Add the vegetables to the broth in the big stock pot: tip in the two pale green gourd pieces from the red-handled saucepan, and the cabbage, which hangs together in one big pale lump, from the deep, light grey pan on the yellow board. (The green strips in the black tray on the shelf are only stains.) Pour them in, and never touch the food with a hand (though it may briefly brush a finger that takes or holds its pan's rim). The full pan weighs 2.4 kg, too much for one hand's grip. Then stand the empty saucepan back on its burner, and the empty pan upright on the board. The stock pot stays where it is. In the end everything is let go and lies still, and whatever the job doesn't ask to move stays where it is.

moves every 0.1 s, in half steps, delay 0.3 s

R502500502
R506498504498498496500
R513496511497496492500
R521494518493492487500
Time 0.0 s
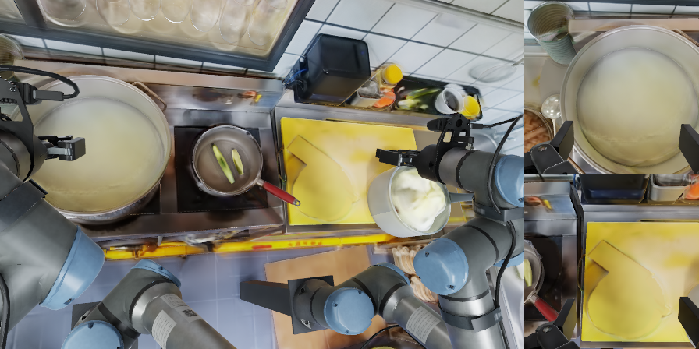C566 R632655320497588547600499509087 L450650302494587549600501509087

R528494524489490485500
R533494531487488483500
R541494536486486481500
R551496540482482478500
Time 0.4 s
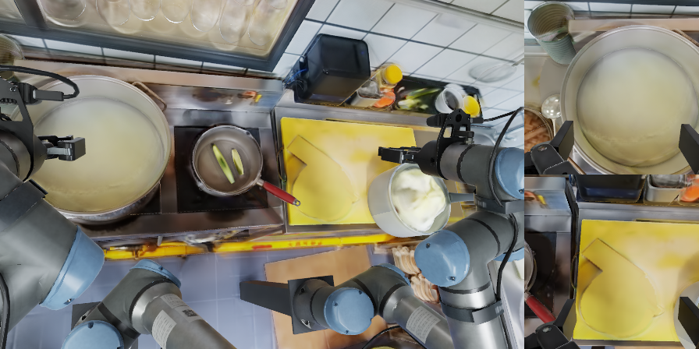C566 R635654322500590544599494512087 L450650302494587549600501509087

R558496545478480476500
R566500548474478476500
R574504550472476478500
R584508551468474479500
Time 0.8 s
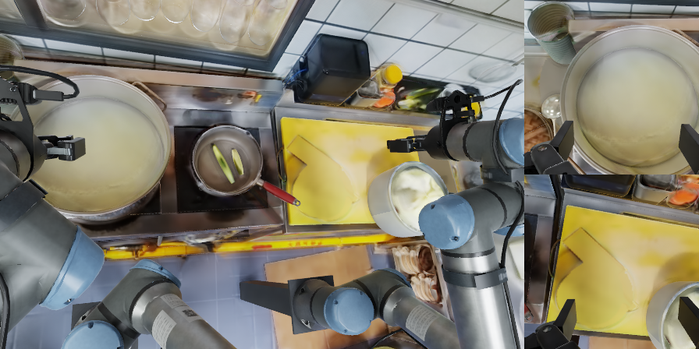C566 R644653329509594534595482525087 L450650302494587549600501509087

R592514552465472481500
R600520551463470485500
R608528547461468489500
R617534544458466492500
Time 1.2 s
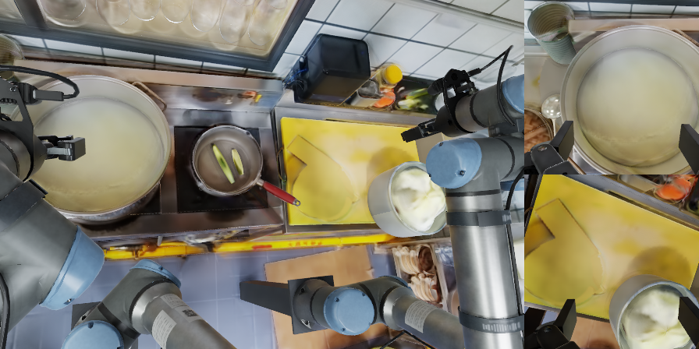C566 R658655338518597517587477544087 L450650302494587549600501509087

R625540539458466496500
R632548533456466500500
R636554524455466506500
R639562516457466510500
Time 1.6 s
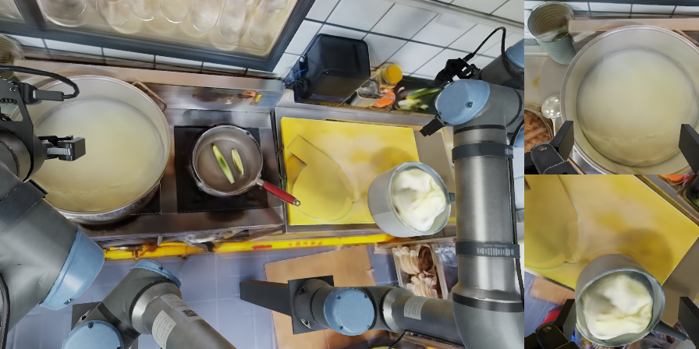C566 R678660346522598496574486566087 L450650302494587549600501509087

R642568504458468517500
R641572496460468519500
R640576484460468523500
R637578476462470527500
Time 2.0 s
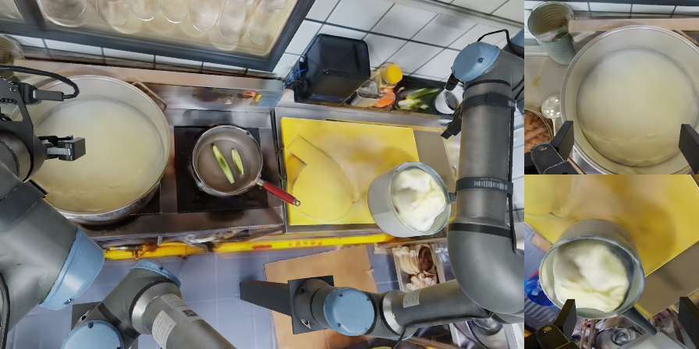C566 R703671349519595474558510581087 L450650302494587549600501509087

R633582465465472529500
R626582459469476531500
R617582452473476534500
R609580447475478534500
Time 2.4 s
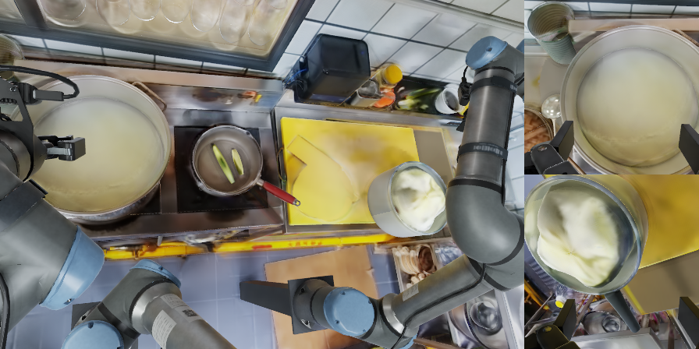C566 R728685346511588455539538584087 L450650302494587549600501509087

R599576444479480534500
R589572443481484531500
R575564446484486529500
R565558449486488527500
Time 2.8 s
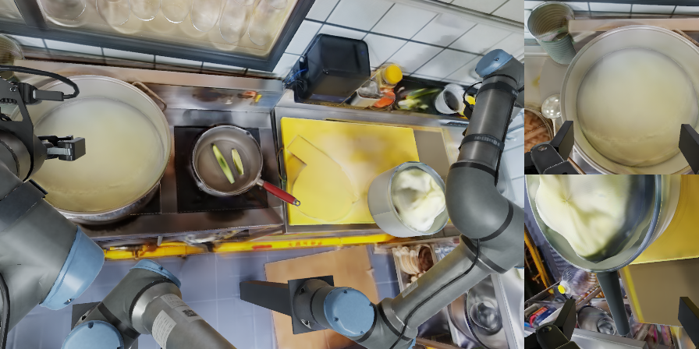C566 R748699336501581442516557580087 L450650302494587549600501509087

R554550454490490523500
R543542462492492519500
R529530470495494514500
R517518483497496510500
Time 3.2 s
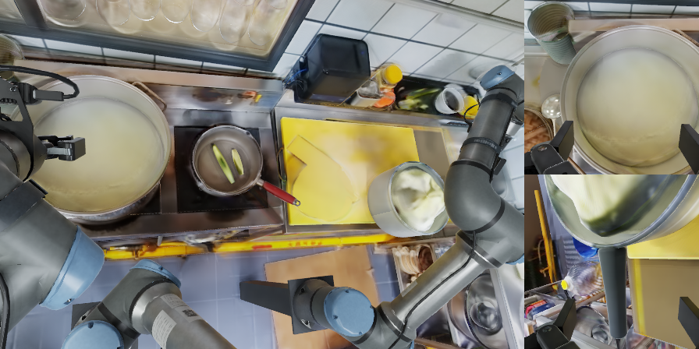C566 R760710327492575435500566575087 L450650302494587549600501509087

R509510491
R504504498
hold
hold
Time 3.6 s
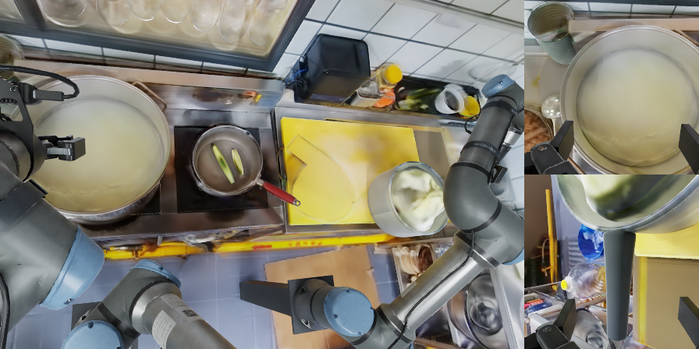C566 R764713323489573433493567574087 L450650302494587549600501509087

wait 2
L502500504
L507504513496500496500
L516510527491500491500
L526516546485500487500
L539522562481498484500
L553532579477498484500
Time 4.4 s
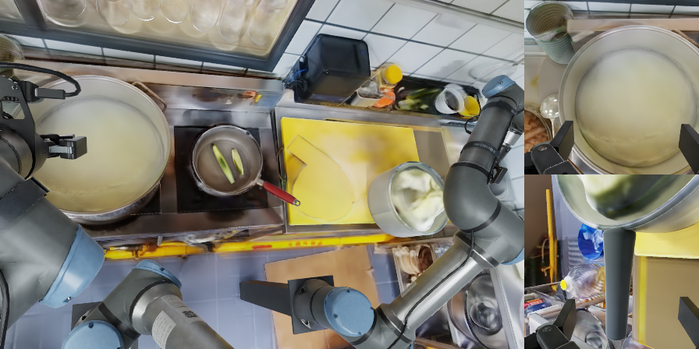C566 R764714323488573433493567574087 L451651304496588547600499509087

L572542592473498486500
L595556604469498487500
L619570611467496491500
L645584611466496499500
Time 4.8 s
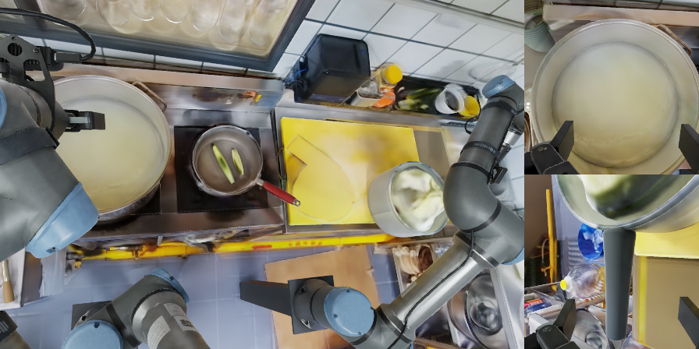C566 R764714323488573433493567574087 L460656317505594535599491511087

L672600605465496505500
L697612595467498511500
L718624577470498518500
L734634554476500522500
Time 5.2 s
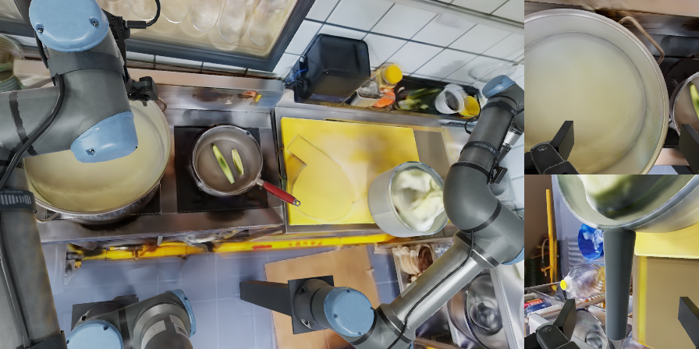C566 R764714323488573433493567574087 L484671337506599514598491515087

L740640529482500527500
L736640506486500527500
L724636483492502527500
L706628463496502526500
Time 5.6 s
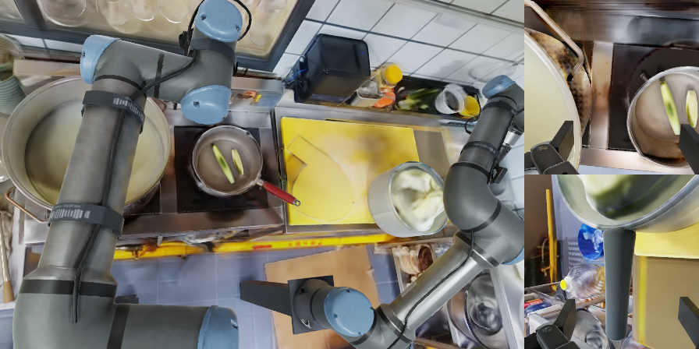C566 R764714323488573433493567574087 L525694348494600498598506516087

L679616453500502522500
L647596452502502518500
L606574459503502514500
L565546471501502510500
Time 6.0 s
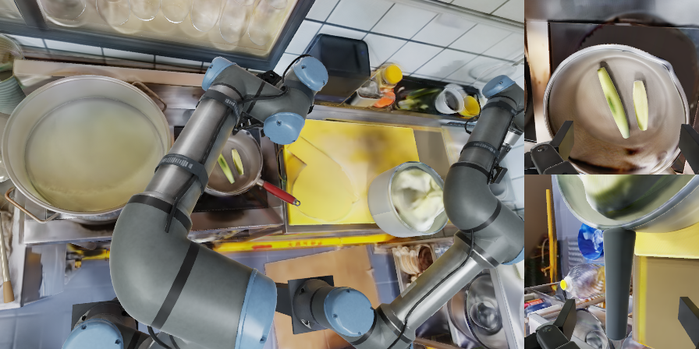C566 R764714323488573433493567574087 L563717343478597494596523515087

L527520488
L508506497
hold
hold
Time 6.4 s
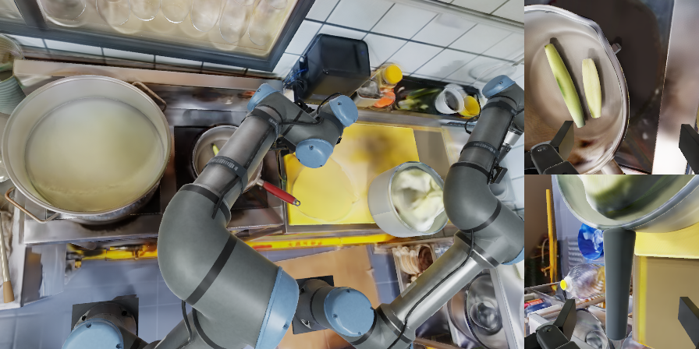C566 R764714323488573433493567574087 L577727337471596495595529514087

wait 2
L496512500500500500460
L492520499500500500460
L490526499500500500460
L492522501500500500474
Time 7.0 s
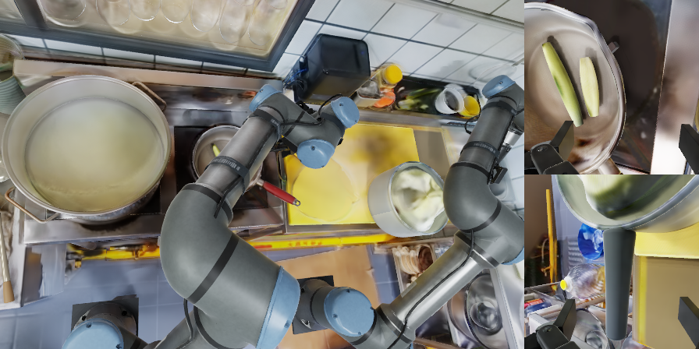C566 R764714323488573433493567574087 L578728337471595495594530514087

L492522499500500500490
L492520499
L492520499
L494516501
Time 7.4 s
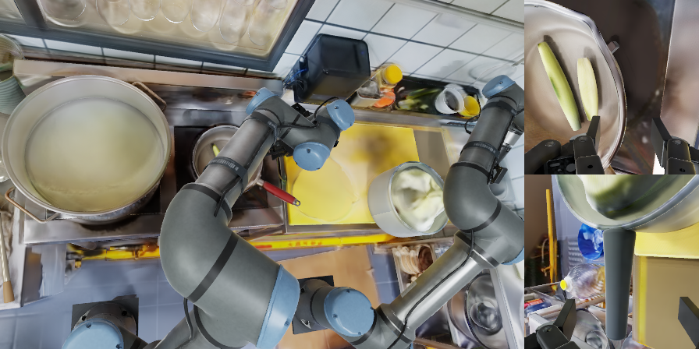C566 R764714323488573433493567574087 L577732337471596495594530514044

L494516501
L494514501
L494514499
L494512499
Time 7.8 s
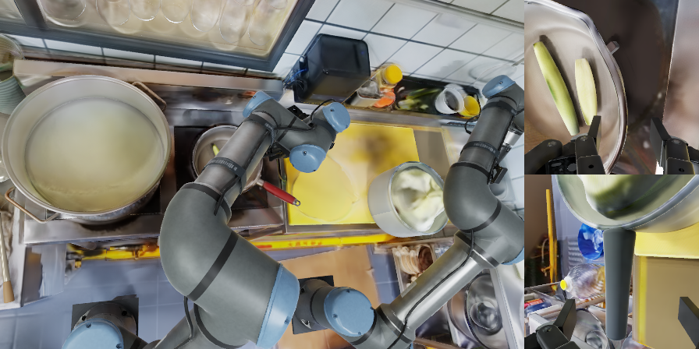C566 R764714323488573433493567574087 L576734337471596495594530514044

L496512500
L496510502
L496510500
L496508500
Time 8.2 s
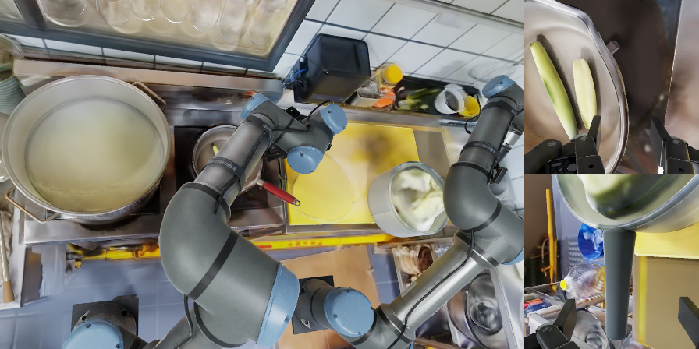C566 R764714323488573433493567574087 L575737336471596495594530514044

L496508500
L496506502
L496508502
L496508500
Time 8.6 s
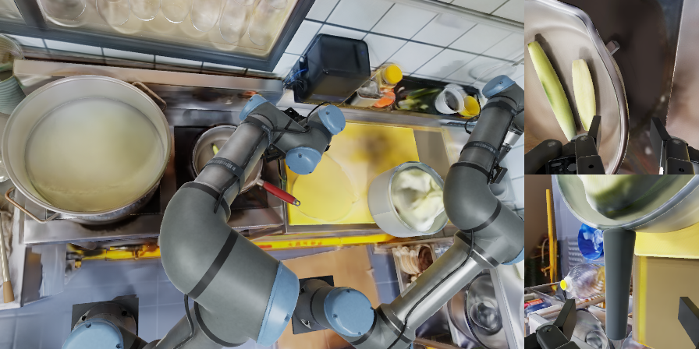C566 R764714323488573433493567574087 L575738336471596495594530514044

L498508500
L496506500
L498506502
L496506502
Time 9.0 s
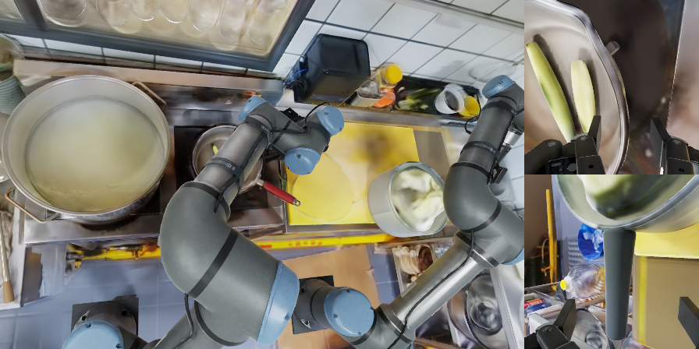C566 R764714323488573433493567574087 L574739336471596495594530514044

L498506502
L496506500
L498506500
L498504500
